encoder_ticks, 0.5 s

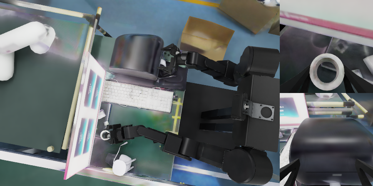R joints 9 5 -4 -130 -7 -1 53, 373 -233 203, 92 0 -38, -1 -100 -2, 99. L joints 25 1 -9 69 1 28 -40, 592 218 58, 77 27 -58, 33 -94 0, 55. Camera 424 126 1260, 2 -15 -99, -98 -19 1
2154,2107,2001,574,1964,2036,2652,99,2327,2062,1946,2838,2054,2362,1591,55

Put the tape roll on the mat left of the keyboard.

2154,2107,2001,574,1964,2036,2652,99,2214,2024,1878,3032,2062,2337,1524,13
